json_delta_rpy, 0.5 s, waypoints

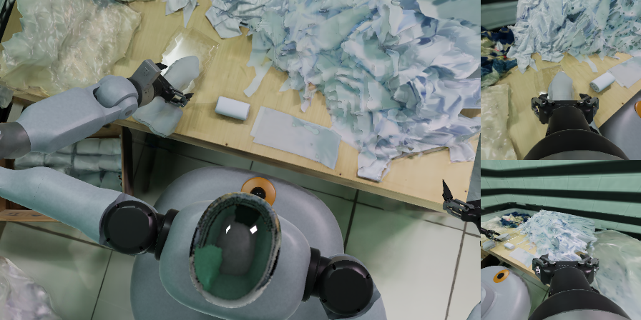R 305 -442 614, 75 33 -57, 40 -92 0, 102. L 425 272 367, 48 -31 -82, -53 -85 1, 102. Camera -53 -19 2115, 17 5 -98, 26 -97 0

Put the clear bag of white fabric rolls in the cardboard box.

{"left": {"position": {"x": 2.4, "y": 2.1, "z": -1.2}, "rotation": {"roll": -0.1, "pitch": -0.4, "yaw": 0.1}, "grip": 0.21}}
